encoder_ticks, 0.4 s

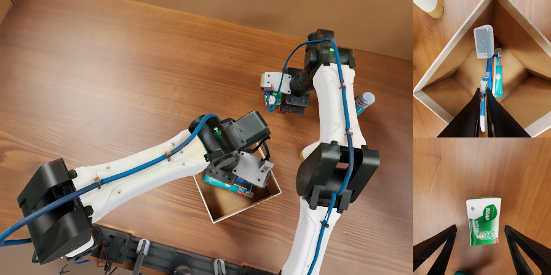R joints 7 149 137 -73 -9 -93, 516 -166 38, 6 18 -98, 99 14 9, 83. L joints -47 110 85 -53 10 53, 264 -61 99, 1 -27 -96, -99 15 -5, 10. Camera 145 -21 763, 26 6 -96, 25 -97 0
2128,3741,3604,1223,1942,996,83,1517,3304,3014,1442,2157,2656,10

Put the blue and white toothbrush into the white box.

2133,3731,3533,1300,1942,995,73,1512,3343,2944,1529,2168,2650,0
